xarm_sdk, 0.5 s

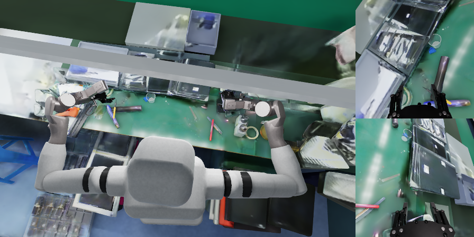R 429 -256 178, 43 63 -65, 87 -7 49, 52. L 443 334 185, 50 -47 -73, -85 -42 -31, 62. Camera -1 -39 1139, 31 1 -95, 3 -100 0
right.set_servo_cartesian([428.6, -256.3, 178.0, 142.8, -35.2, 108.7])
right.set_gripper_position(626)
left.set_servo_cartesian([443.0, 334.2, 185.1, -156.6, -37.8, -78.3])
left.set_gripper_position(753)

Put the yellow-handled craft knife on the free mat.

right.set_servo_cartesian([406.1, -245.5, 154.3, 149.3, -22.5, 123.0])
right.set_gripper_position(544)
left.set_servo_cartesian([431.8, 335.4, 164.9, -160.4, -26.3, -89.0])
left.set_gripper_position(684)
